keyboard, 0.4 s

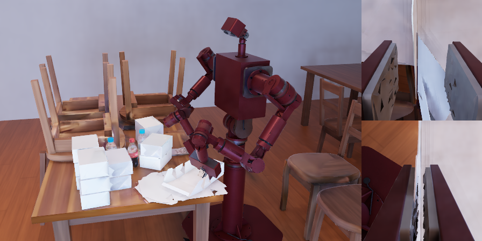R 138 843 1701, 51 77 -39, -61 0 -80, 2. L 129 824 1504, 19 84 50, -78 -18 60, 21. Camera 903, 0 34 94, 100 0 0

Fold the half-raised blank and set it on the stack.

R> d2 s1 x2 L> f13 w2 x6
